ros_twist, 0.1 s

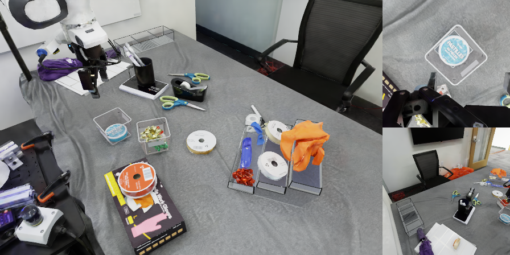R 394 9 199, 1 3 -100, 65 76 3, 85. Camera 234 -709 631, 42 61 -67, 80 -60 -4

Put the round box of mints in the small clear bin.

twist: {linear: {x: 0.000, y: 0.004, z: -0.006}, angular: {x: 0.00, y: 0.00, z: 0.00}}
gripper: {position: 0.085}
